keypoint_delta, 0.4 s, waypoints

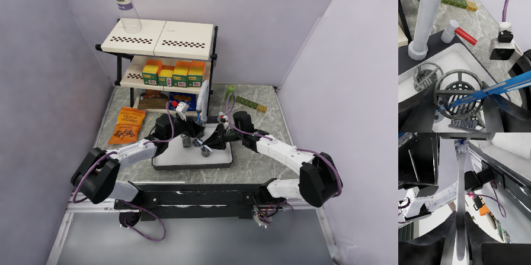R 43 671 337, -92 38 6, 34 89 -31, 13. L 8 685 444, 76 19 62, 63 -47 -62, 56. Camera 864, 2 86 51, 100 -2 0

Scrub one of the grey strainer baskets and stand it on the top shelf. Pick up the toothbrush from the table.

R488509516507517496499494503 L500500500493505507507495494
